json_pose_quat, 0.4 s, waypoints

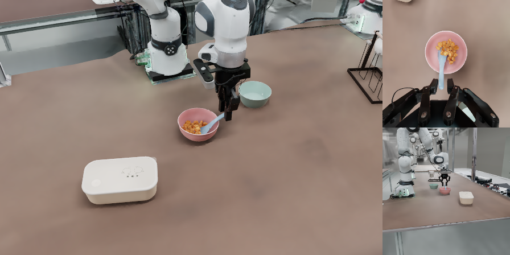R 419 56 78, 0 0 -100, -100 4 0, 26. Camera 1192 -369 791, -69 28 -66, 37 93 0
{"arm": {"position": [0.419, 0.056, 0.078], "rotation": [0.002, -0.692, 0.722, 0.000], "gripper": 0.026}}

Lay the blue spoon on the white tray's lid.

{"arm": {"position": [0.423, 0.056, 0.075], "rotation": [0.002, -0.692, 0.722, 0.001], "gripper": 0.000}}
